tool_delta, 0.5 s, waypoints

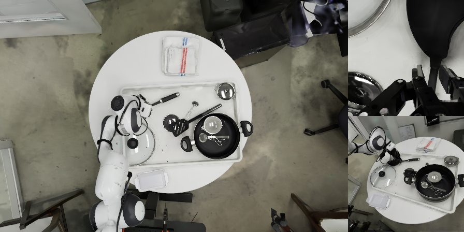R -133 1498 110, 31 95 2, -37 10 92, 28. Camera 1526, 0 100 4, 100 0 0

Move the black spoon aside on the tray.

R499516490497499501499
